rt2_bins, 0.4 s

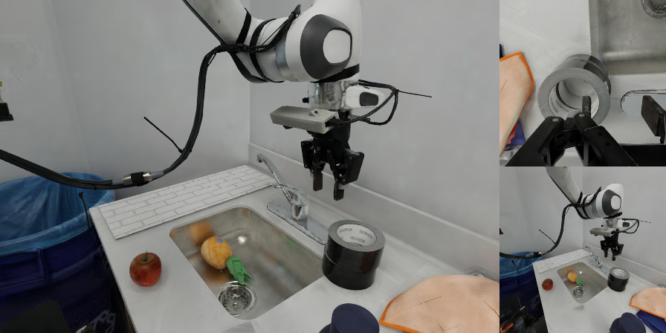R 649 -79 192, 0 -6 -100, 22 97 -6, 54. Camera 165 -341 455, 65 66 -37, 71 -70 -1

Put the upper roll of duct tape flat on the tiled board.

0 138 121 114 132 128 127 98
